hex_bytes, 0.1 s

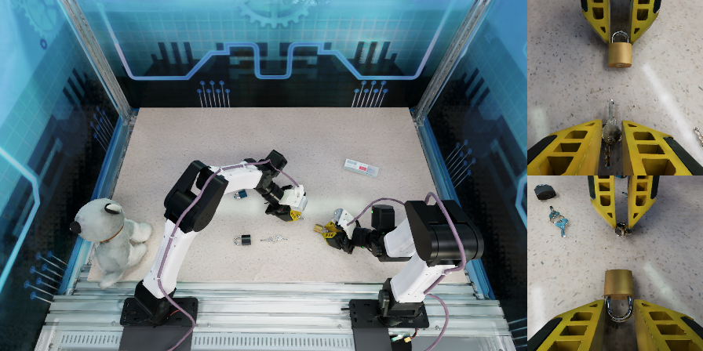R 190 926 402, -79 48 38, 44 1 90, 20. L 96 918 455, 66 68 -31, -42 -1 -91, 14. Camera 938, -1 83 55, 100 1 0

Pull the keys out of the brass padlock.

800800800800800800FFF7F58097F2800800800E41
